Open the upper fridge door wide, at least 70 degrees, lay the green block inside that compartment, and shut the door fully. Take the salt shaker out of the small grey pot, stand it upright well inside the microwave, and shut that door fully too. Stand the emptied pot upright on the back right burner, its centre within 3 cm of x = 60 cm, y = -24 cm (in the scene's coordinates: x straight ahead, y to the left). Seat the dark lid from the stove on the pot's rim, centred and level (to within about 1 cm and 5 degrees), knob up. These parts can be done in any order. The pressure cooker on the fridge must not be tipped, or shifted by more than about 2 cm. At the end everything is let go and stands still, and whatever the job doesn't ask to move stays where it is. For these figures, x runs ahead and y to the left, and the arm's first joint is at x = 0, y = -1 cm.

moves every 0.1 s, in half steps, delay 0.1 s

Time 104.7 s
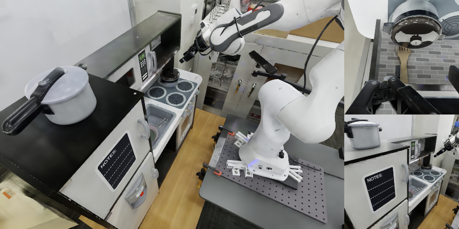C549 R513627465436573523466500406070e632538380

R542528470492504480500
R526534473492504485500
R518538477492504487500
R516538478492504487500
R515536480492506487500
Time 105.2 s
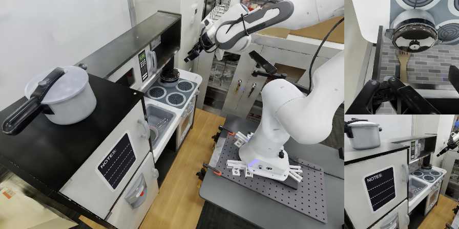C549 R517625463438575523466501406070e635536374

R517534482492506487500
R515530486494506487500
R513522494497504491500
R509514499498502493500
R504506501
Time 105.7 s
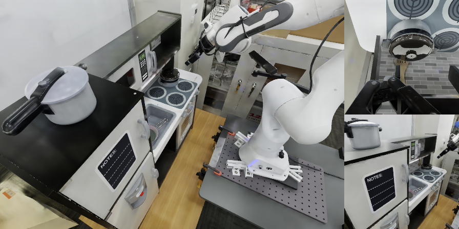C549 R519629460442579521465499406070e633535372

hold
R499496504
R499494504
R499494504
R497494503
R497494503
R497494501
